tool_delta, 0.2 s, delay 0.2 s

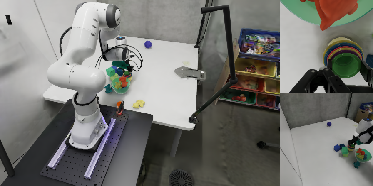R -119 864 1169, 6 99 14, -89 -1 46, 55. Camera 940, -1 69 73, 100 1 0

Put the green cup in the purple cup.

R498499498501500500485
